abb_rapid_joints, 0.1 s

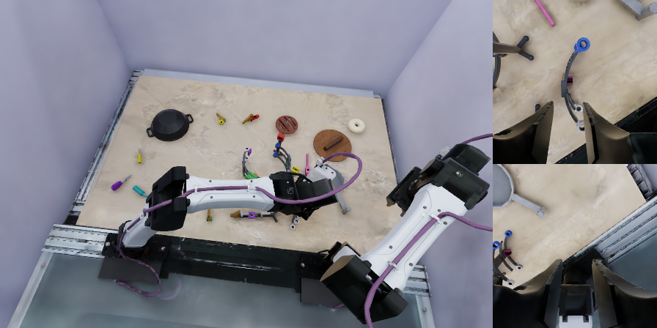R joints -40 61 73 -79 0 -1, 141 -421 232, 28 -26 -92, -64 -77 2, 33. L joints -78 126 110 -44 -22 -36, 166 -196 114, 47 -37 -80, -58 -81 4, 34. Camera -118 -37 864, 47 3 -88, 10 -99 2
T_ROB_R: MoveAbsJ [-40.4,61.4,73.5,-79.4,0.1,-0.9], vmax, fine, tool0;
T_ROB_R: g_MoveTo 33.3;
T_ROB_L: MoveAbsJ [-78.0,125.8,110.5,-44.0,-21.9,-35.5], vmax, fine, tool0;
T_ROB_L: g_MoveTo 33.7;

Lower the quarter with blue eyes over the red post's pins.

T_ROB_R: MoveAbsJ [-41.6,61.4,72.0,-75.5,-1.5,-1.5], vmax, fine, tool0;
T_ROB_R: g_MoveTo 34.3;
T_ROB_L: MoveAbsJ [-78.2,125.6,110.2,-44.3,-24.1,-34.6], vmax, fine, tool0;
T_ROB_L: g_MoveTo 32.8;
